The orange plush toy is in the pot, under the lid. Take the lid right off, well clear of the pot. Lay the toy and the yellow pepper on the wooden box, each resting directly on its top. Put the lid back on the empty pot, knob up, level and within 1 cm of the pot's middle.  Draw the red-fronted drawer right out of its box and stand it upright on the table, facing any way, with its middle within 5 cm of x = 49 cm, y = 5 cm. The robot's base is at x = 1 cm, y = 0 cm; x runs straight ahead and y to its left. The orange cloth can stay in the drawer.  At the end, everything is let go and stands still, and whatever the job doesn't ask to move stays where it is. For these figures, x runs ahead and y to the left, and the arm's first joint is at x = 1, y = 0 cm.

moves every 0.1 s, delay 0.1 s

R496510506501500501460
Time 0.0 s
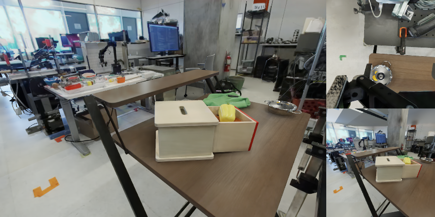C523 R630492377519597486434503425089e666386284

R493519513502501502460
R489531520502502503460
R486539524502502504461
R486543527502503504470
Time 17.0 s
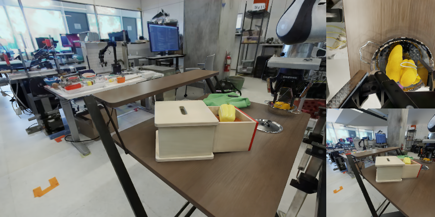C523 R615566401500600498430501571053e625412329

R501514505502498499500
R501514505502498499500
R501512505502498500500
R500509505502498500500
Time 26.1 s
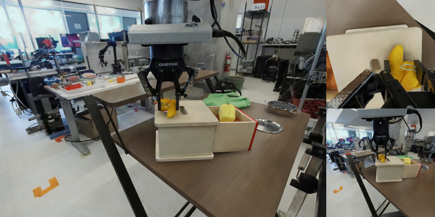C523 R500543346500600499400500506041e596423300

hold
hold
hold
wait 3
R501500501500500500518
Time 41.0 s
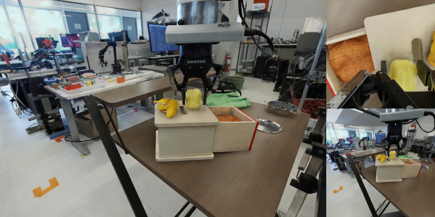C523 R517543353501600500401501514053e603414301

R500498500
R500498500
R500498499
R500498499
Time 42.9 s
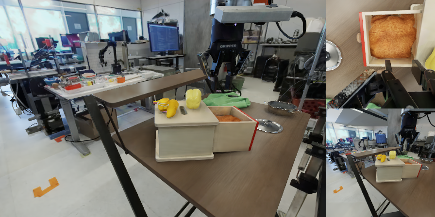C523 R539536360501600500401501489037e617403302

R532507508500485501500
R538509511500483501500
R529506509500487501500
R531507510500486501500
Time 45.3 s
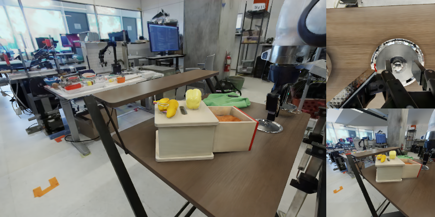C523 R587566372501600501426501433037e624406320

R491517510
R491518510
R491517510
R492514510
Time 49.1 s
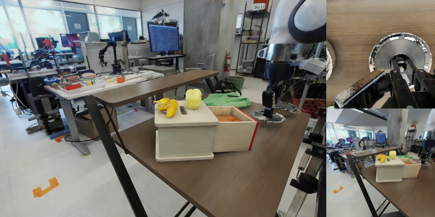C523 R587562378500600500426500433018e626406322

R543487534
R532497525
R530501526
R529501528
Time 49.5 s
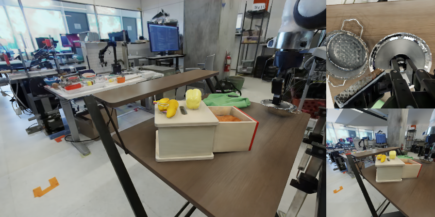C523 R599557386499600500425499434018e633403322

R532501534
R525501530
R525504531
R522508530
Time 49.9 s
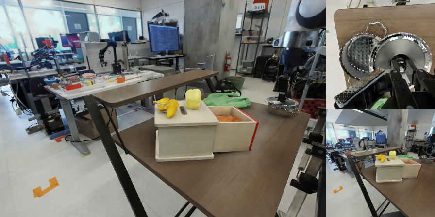C523 R607556392499600500425499434018e636403324

R520511529
R519513528
R515515526
R510518521
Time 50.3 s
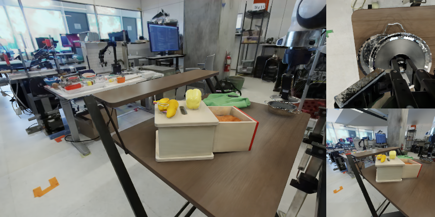C523 R614556397499600500425499433018e638403326

R505520517
R502520515
R500520514
R499520514
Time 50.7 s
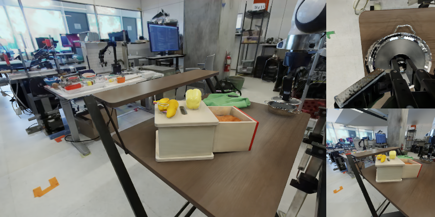C523 R616559399500600499426500433018e638405329

R499520514
R498519515
R498516515
R497514515
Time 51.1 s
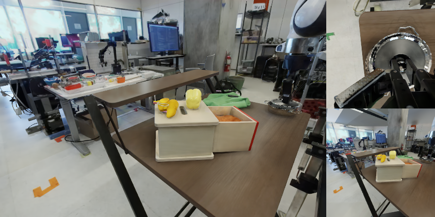C523 R617562399501600498426499433018e638407330

R497512514
R497511514
R497510513
R497510513
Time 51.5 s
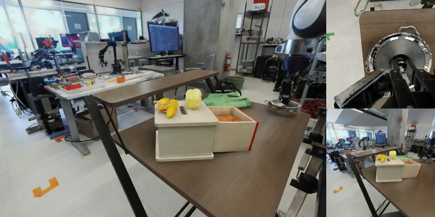C523 R617562399501600498426499433018e637408331

R498510511
R499508508
R499505504
R499501502
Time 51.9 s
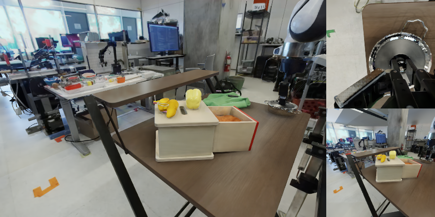C523 R616565402500600500426500432018e637410334

R499498500
R499498498
R500498498
R501498498
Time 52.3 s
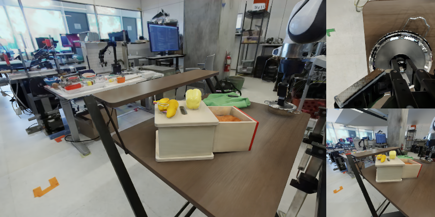C523 R616565403500600500426500432018e637410334

R501498498
R501498498
R501498498
R501498498
R501498498
R501498498500500500524
R501498498500500500524
R501498498500500500523
R501498498500500500516
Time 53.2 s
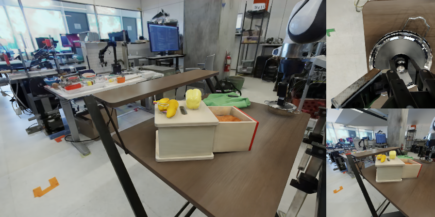C523 R616565403500600500426500432030e637410334

R501498498500500500507
R501498498
R501499498
hold
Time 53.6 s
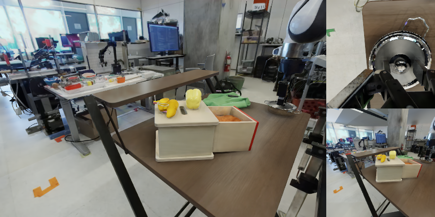C523 R616565403500600500426500432041e637410334

hold
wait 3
R499488500500503500500
R498476500499505500500
R486462490499510501500
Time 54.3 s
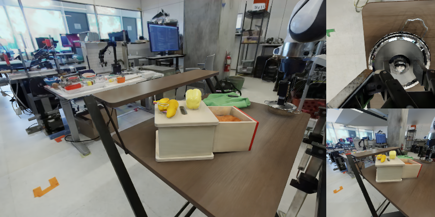C523 R616564402500600500426500433041e637409333

R475452479498515501500
R465458469498516501500
R461468464498515501500
R462479463498513500500
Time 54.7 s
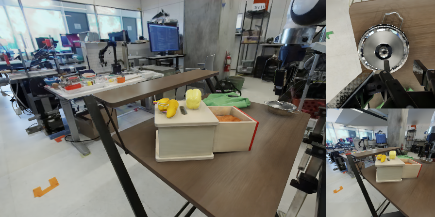C523 R608553399497600500419498441041e638403325

R465487464498513500500
R467491467498513499500
R467491469498513499500
R466491470499513500500
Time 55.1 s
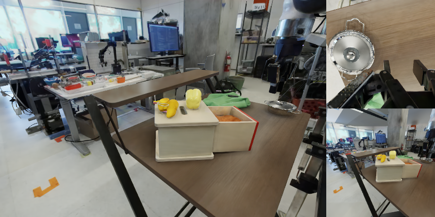C523 R596548388496600499413496450041e636399318

R465490470499513500500
R465489470499513500500
R476492480499510500500
R476492480499509500500
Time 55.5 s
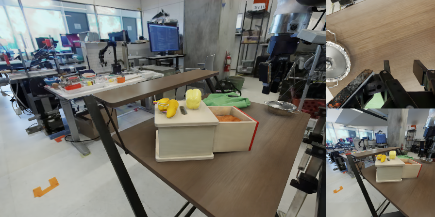C523 R585546380495600499409495459041e634398313

R474492479499510500500
R468491474498512500500
R463491470498513500500
R460491468498514500500
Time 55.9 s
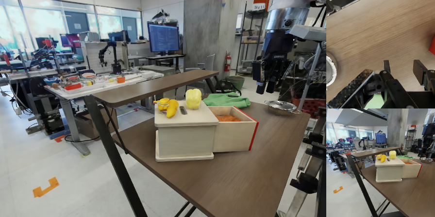C523 R577544374494600499406494467041e633397310

R460491468498514500500
R472494478498511499500
R471496480499510500500
R468498481499511500500
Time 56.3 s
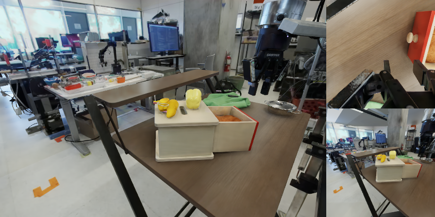C523 R566542364492600499403492477041e631396306

R462499479499512500500
R464511482499509500500
R470521488500506500500
R478530495500505500500
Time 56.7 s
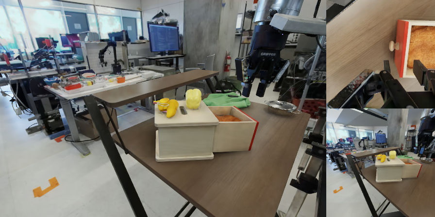C523 R558541357491600499402491484041e629396304

R482533501500504499500
R484529503500503499500
R486526504500503499500
R487522504
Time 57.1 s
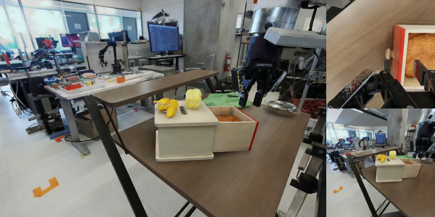C523 R556547355492600499401491485041e624399306

R489520504
R490518503
R490518503
R490518503
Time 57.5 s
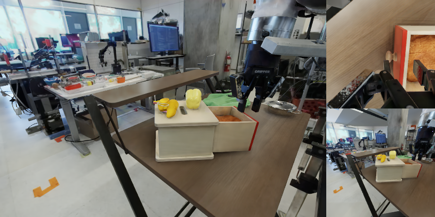C523 R556551355492600499401492486041e621401307

R490517504
R490515504
R490512505
R490510505
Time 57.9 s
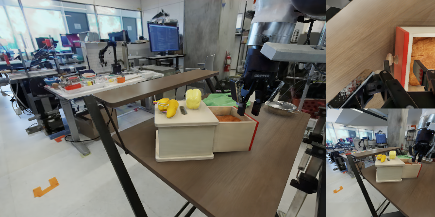C523 R556553355492600499401492486041e620402307

R490508505
R490508505
R492508504
R494507503
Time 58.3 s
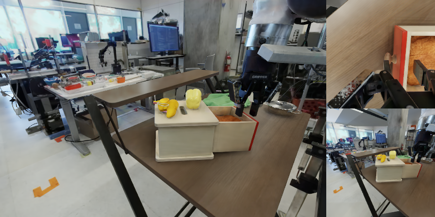C523 R554554355492600499401492487041e619403308

R497504502
hold
hold
R501497499
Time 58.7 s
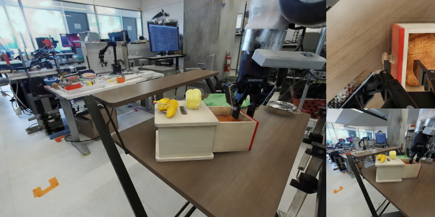C523 R553556356492600499401492488041e617405309

R502497499
R502498499
R502498499
R502498499
R502498499
R502498499
R502498499
R502498499500500499460
R502498499500500499460
R502498499500500499462
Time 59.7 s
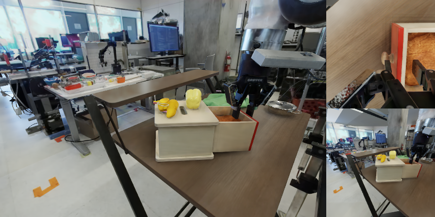C523 R553556356492600499401492488034e617405309

R502498498500499499471
R503499498500499499480
R502499498500500499486
R502499498499500499486
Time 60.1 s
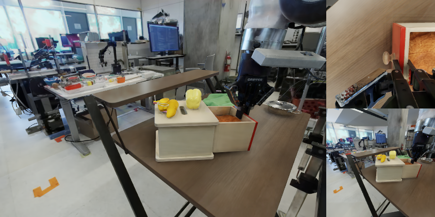C523 R553556356492600499401492488014e617405309

R502499499499500499486
R502499499
hold
hold
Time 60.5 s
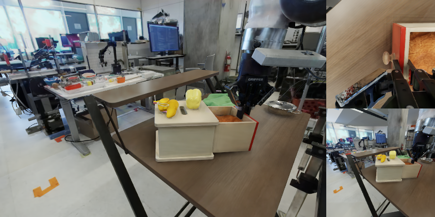C523 R553555356492600499401492488014e618404309

hold
R508499501
R516499502
R525498503
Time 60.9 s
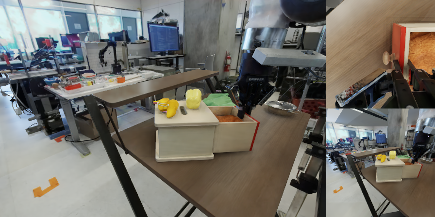C523 R554555356493600498401493489014e618404309

R530497504
R532494506
R532492508
R535487513502499501490
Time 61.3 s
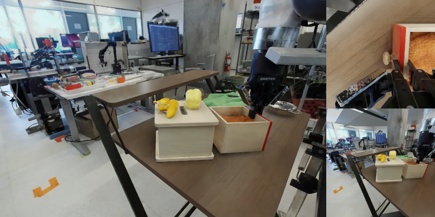C523 R563555355495600497401495489014e622402309

R537482516503499499490
R530483515503499499490
R528488513502499499490
R525493511501499498490
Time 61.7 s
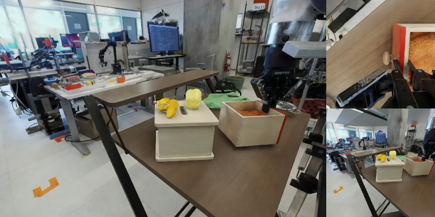C523 R574552359497600498401497489014e627399308

R523498510
R520500511501498498490
R516500510
R510502509
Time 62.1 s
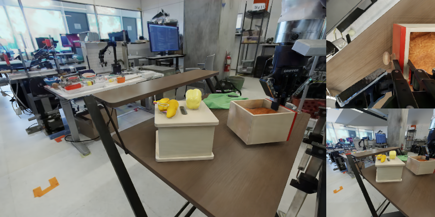C523 R581552361500600499401500489014e629397308

R505503508
R503505508
R502507509
R501509510
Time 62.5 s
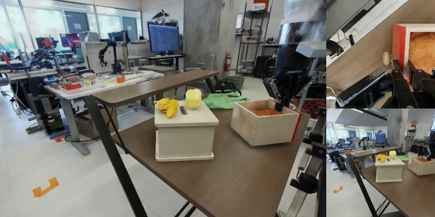C523 R584553361502600498401502489014e629397308

R500511510
R498510510502499502490
R496509510502499502490
R494507510502499502490
